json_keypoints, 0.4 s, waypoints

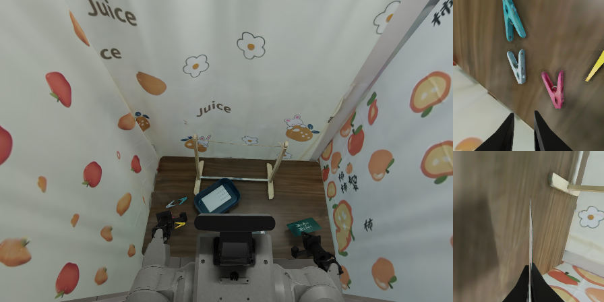R 230 -345 132, 73 21 -65, 64 16 76, 2. L 317 336 93, 56 15 -82, -79 -22 -58, 18. Camera 45 13 1304, 47 2 -88, 2 -100 -1
{"right": {"points": [143.2, -370.4, 210.5, 223.4, -346.3, 123.8, 237.2, -342.9, 140.2]}, "left": {"points": [250.2, 318.0, 191.2, 302.2, 331.6, 82.2, 332.4, 340.0, 104.4]}}

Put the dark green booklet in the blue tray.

{"right": {"points": [259.7, -270.6, 203.3, 342.7, -232.3, 125.0, 354.6, -230.8, 141.0]}, "left": {"points": [250.3, 318.2, 191.5, 302.0, 331.7, 82.3, 332.7, 340.3, 104.9]}}
